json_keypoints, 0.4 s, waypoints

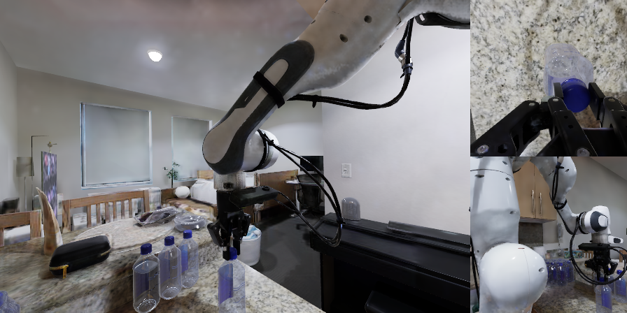R 454 4 184, -1 0 -100, 5 100 0, 32. Camera 109 326 435, 71 -70 1, -70 -71 -2
{"arm": {"points": [455.0, 3.4, 303.9, 452.8, -21.9, 183.8, 455.5, 29.6, 184.0]}}

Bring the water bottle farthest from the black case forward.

{"arm": {"points": [455.0, 4.0, 294.5, 452.1, -23.6, 174.7, 455.1, 30.4, 174.4]}}
